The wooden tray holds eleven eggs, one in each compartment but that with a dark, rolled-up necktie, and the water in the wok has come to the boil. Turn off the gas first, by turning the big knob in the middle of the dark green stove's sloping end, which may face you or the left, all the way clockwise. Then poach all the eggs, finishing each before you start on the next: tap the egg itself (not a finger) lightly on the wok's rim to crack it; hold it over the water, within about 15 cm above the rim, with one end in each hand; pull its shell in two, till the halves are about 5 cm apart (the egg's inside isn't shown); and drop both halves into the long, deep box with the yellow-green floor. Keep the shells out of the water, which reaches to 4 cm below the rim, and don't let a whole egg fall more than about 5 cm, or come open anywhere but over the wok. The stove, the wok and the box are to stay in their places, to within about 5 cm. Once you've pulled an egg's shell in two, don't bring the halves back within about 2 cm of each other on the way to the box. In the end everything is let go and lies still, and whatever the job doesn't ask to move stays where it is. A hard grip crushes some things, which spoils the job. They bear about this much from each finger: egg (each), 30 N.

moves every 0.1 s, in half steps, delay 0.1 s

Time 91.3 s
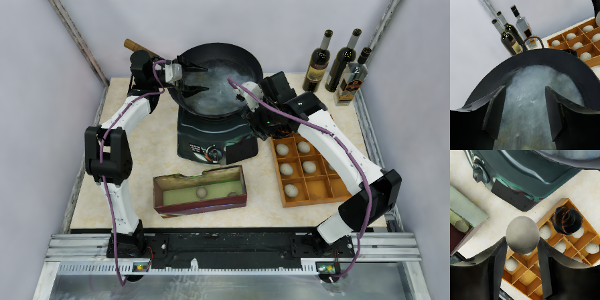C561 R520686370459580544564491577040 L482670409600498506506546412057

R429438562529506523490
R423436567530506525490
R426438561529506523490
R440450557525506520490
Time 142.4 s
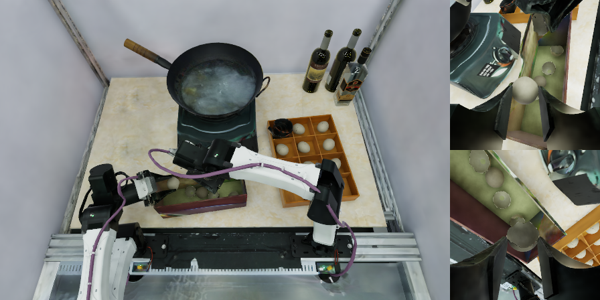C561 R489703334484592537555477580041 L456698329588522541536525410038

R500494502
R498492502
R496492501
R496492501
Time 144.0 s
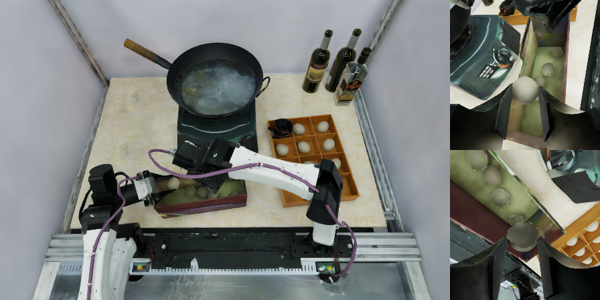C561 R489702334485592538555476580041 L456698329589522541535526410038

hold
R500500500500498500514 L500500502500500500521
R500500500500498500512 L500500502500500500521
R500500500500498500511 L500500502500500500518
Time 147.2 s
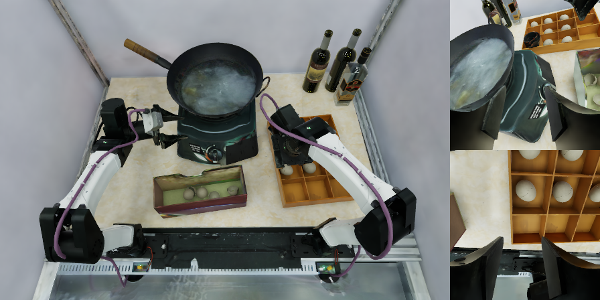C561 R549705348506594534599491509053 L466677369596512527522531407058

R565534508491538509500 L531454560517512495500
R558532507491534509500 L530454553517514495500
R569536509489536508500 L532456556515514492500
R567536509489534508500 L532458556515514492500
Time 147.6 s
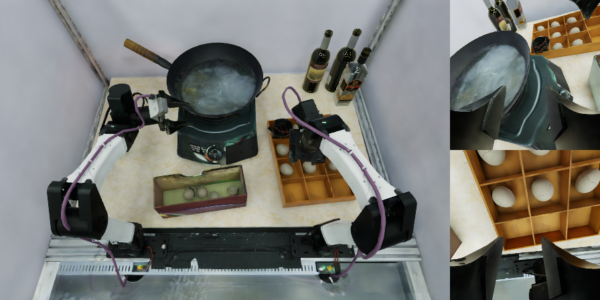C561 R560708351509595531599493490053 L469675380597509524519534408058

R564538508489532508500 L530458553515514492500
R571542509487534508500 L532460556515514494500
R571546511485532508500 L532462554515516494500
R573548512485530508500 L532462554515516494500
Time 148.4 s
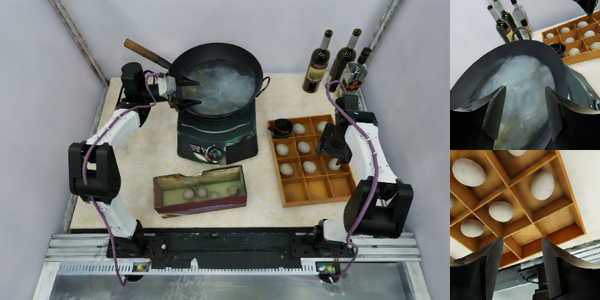C561 R585715356514597521589497454053 L476673399599503515512540409058

R534530517497514508500 L524470528511510496500
R522532516499508506500 L522468526511510496500
R514536512497506506500 L521468524511508496500
R511540508495506505500 L519474519509508497500
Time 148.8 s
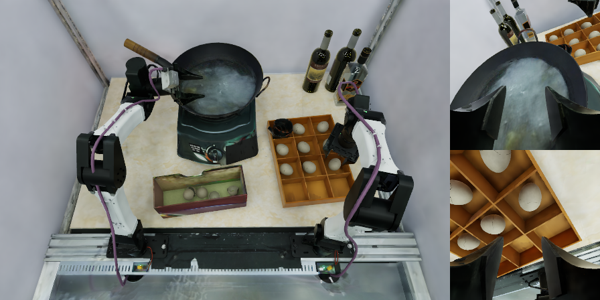C561 R591717358514597520585498447053 L478673405599501512510543410058

R510542502493506505500 L518478515507508497500
R507542497493504505500 L516476515507508497500
R505544493491504507500 L516476513507506497500
R506546489489506506500 L516478513506506499500
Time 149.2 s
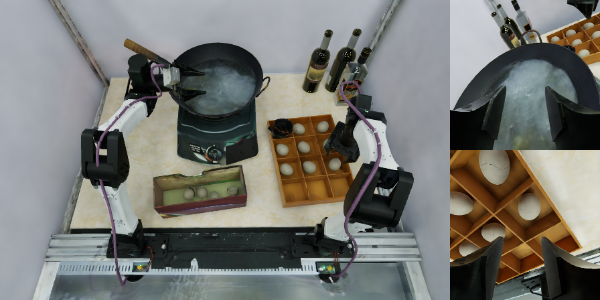C561 R593719360515597521584499445053 L479673408600500510509544411058

R506548489489506506500 L517478511506506499500
R502542486489504506500 L515478508506504499500
R498536486491502507500 L512482502
R496532485491502507500 L510484500
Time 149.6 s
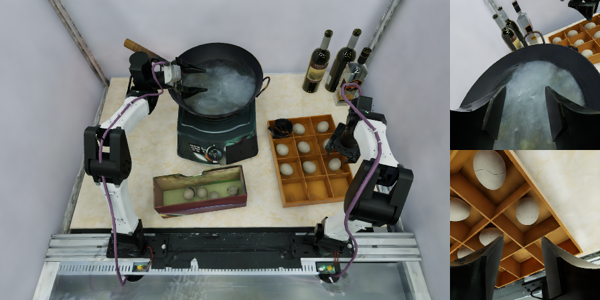C561 R594722361515597521583499444053 L480672410600499509508545411058

R496532485489502506500 L508482499
R497530483489502506500 L508482499
R497530483489502506500 L508482499
R496526485491502505500 L508484499
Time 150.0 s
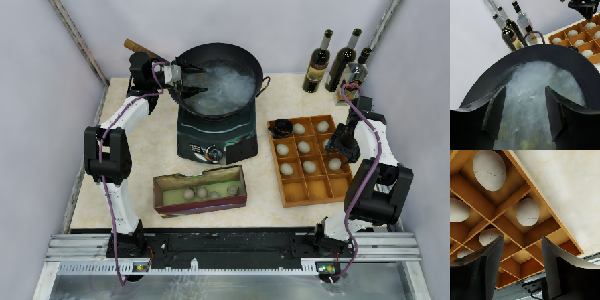C561 R594723361514597520583500444053 L481672410600499508508546411058

R496516489493500503500 L506490499
R497506495 L504498499
hold
hold
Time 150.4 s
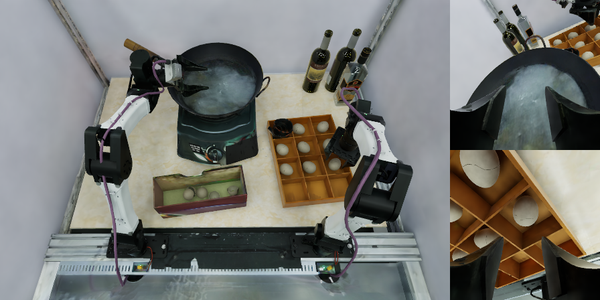C561 R593726359512598516582499443053 L482670410600499507507547412058

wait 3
R504510501500504500500
R506522501500506502500
R508536501500508502500
R508544501498510502500
R508542503500508500500
R505526507502508500500
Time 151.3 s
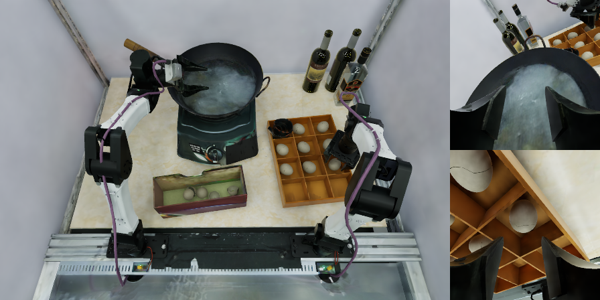C561 R594731358512598514582499442053 L482670410600499507507547412058

R507520509504506499500
R507516509504506499500
R505520507502506498500
R504522503500506500500
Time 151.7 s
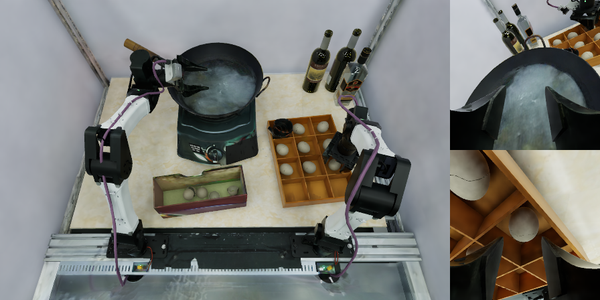C561 R594734359512598515581499442053 L482670410600499507507547412058

R504522503500506500500
R504520503502506500500
R504516503502506500500
R502510500
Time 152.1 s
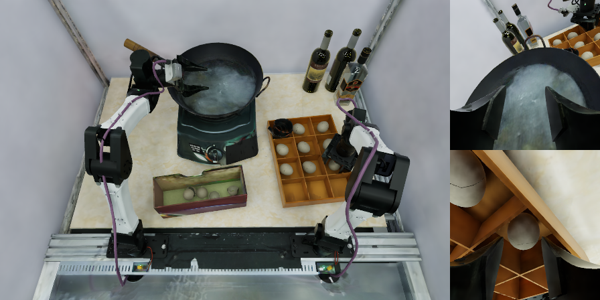C561 R595737359512598515581499442053 L482670410600499507507547412058

R500506500
R500504500
hold
hold
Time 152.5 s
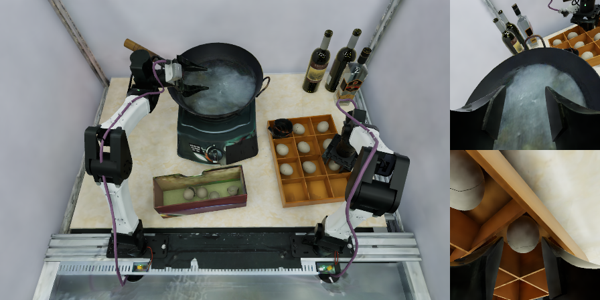C561 R595738359513598516581499441053 L482670410600499507507547412058

hold
hold
hold
R498500498500500500492
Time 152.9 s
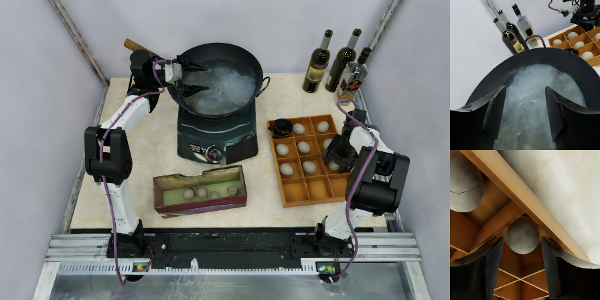C561 R595738359512598516580499440053 L482670410600499507507547412058

R498500498500500500492
R500500498500500500484
R500498500500500500484
R502498502500500498486
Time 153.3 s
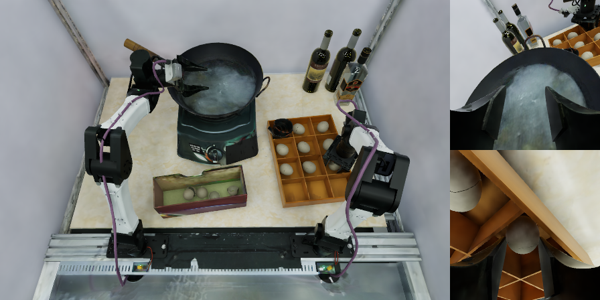C561 R595738359512598515580499440042 L482670410600499507507547412058

R502498500500500498490
R502498500500500498492
R502498500500500498492
R502484500
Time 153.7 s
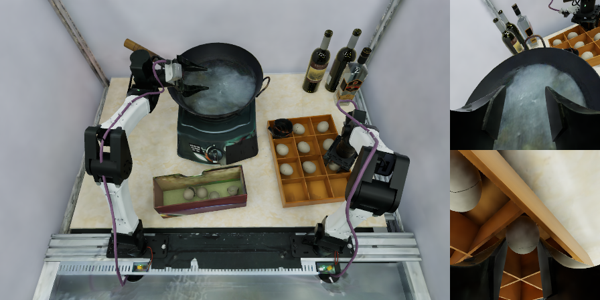C561 R595738359512598515580499440040 L482670410600499507507547412058

R502470500
R502442500
R502412502
R494378509507496497490
R486356514511492498490
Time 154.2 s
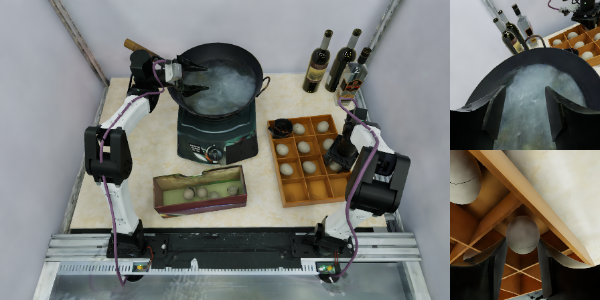C561 R594734358511599513580499440040 L482670410600499507507547412058

R454360511515478496490
R423374510517464497490
R397394508519454497490
R393404511521450497490
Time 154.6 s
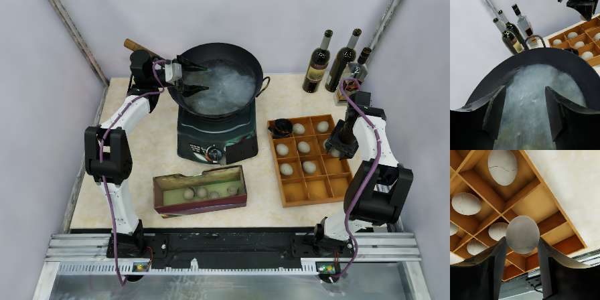C561 R588717362512597522585502447040 L482670410600499507507547412058

R398406518525450498490
R401404525529450498490
R401406527531450497490
R400406529533448497490
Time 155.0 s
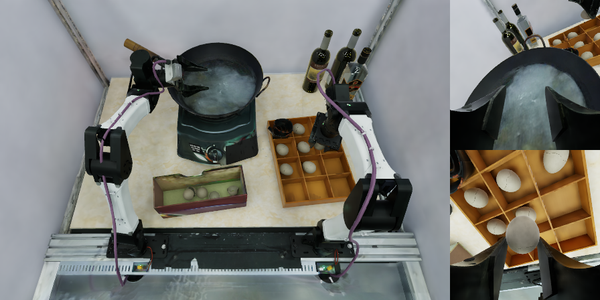C561 R572706365506594533595505469040 L482670410600499507507547412058

R407412528531450497490
R413416527531454497490
R433428524529464498490
R433430524529464498490
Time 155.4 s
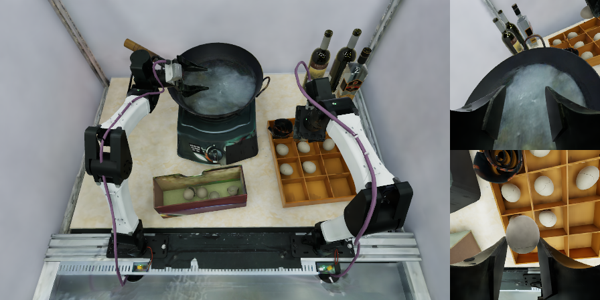C561 R557698368497590543599507492040 L482670410600499507507547412058

R431430529531462499490
R434428532533464499490
R425426539535462499490
R423430540536460500490
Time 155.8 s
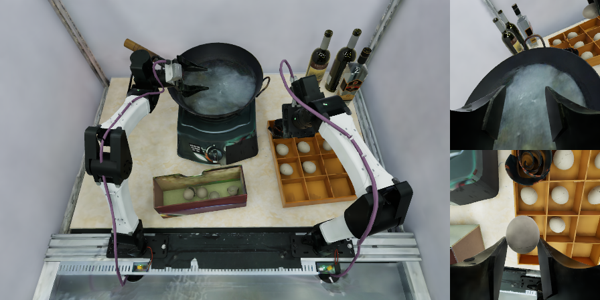C561 R548693369490587548599506509040 L482670410600499507507547412058

R431436540533466499490
R424438543535462499490
R418440546535460499490
R428444543532466501490
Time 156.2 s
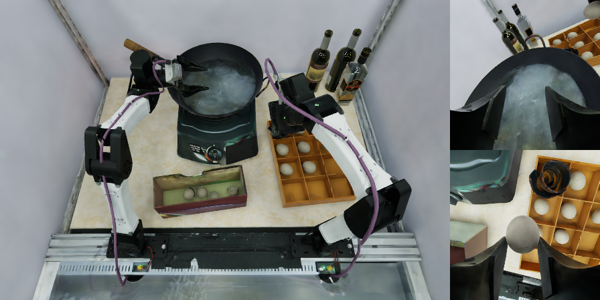C561 R538689371482583553596504526040 L482670410600499507507547412058

R418440544534462501490
R414436545536460504490
R423440540534464503490
R412438543536460506490
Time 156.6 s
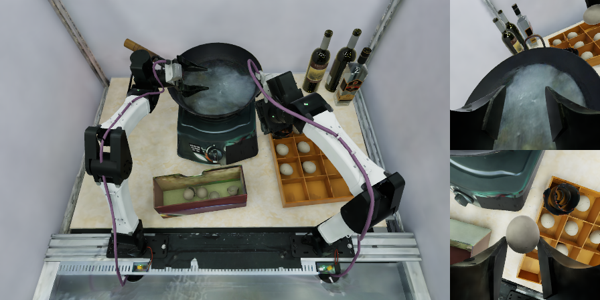C561 R528686374475579556591500541040 L482670410600499507507547412058

R406438542538458506490
R417440539534462505490
R411438540535460508490
R413440539533462507490
